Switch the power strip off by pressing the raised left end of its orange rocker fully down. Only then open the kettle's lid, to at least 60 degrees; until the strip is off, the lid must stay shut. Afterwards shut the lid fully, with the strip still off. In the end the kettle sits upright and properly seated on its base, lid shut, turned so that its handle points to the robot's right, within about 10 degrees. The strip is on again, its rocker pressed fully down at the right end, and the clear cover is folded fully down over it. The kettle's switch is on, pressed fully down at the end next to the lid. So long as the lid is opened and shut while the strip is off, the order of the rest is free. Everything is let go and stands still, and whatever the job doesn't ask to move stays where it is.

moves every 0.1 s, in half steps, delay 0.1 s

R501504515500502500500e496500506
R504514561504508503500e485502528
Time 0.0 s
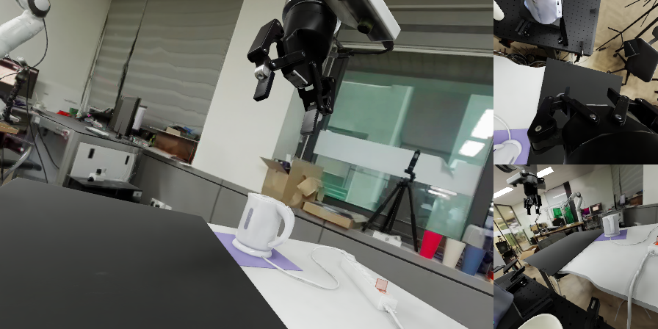C501 R506487345502594467418482446088e586388288

R512530628506516504500e470506560
R535550708512526505500e455514598
R569574781513534504500e448528642
R558560724508524503500e455526621
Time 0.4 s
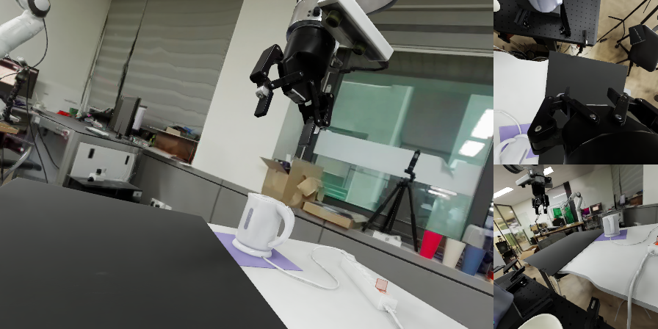C501 R510492367495596473412483455088e583389296

R592582751509526500500e461540647
R634604782515530499500e477558668
R607580724514524497500e488550633
R664604744514528497500e508570655
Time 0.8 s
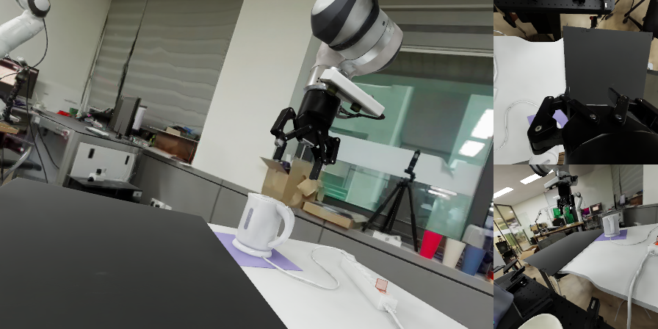C501 R526504399491598480407485468088e579393312

R612572666510518497500e508554610
R673596695515522495500e528574627
R738622708518526491500e550594640
R696598664513520491500e545580612
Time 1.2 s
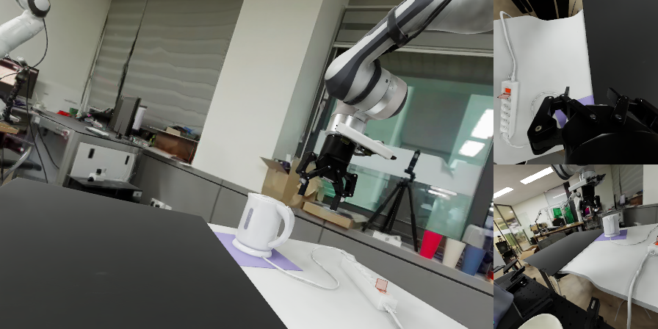C501 R554520430491599490402489482088e583403332

R738620654511522490500e563596618
R652582603508512494500e543572581
R681592602511514490500e555582580
R699596590512514487500e563588573
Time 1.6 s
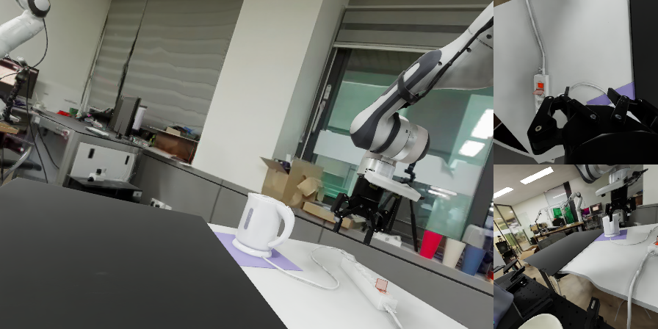C501 R586536447494600495400494494088e592414345

R707596578512514487500e567588567
R668578559507510492500e557574552
R598548540504504496500e535552534
R538518532
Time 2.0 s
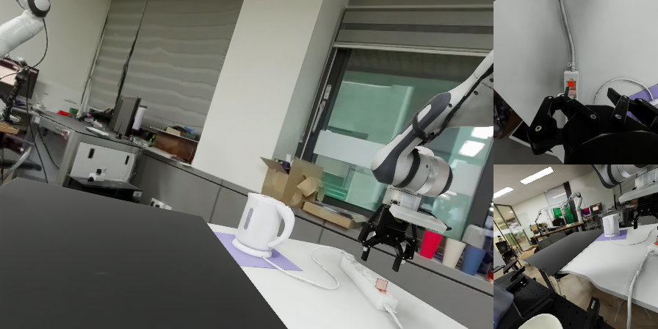C501 R612548453499600499400499501088e599422352

R503498528
R494490523
R497492517
R502494513
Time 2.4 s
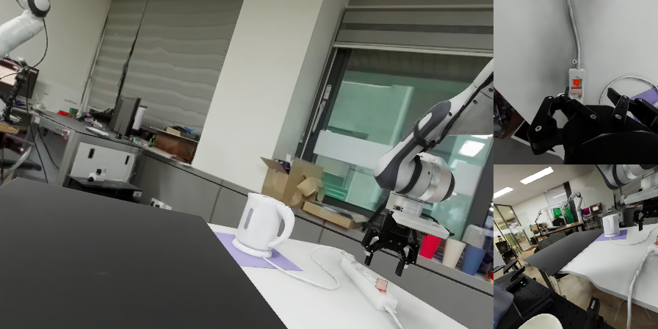C501 R614549456499600501400499501088e600425354

R504498509
R504500504
hold
hold
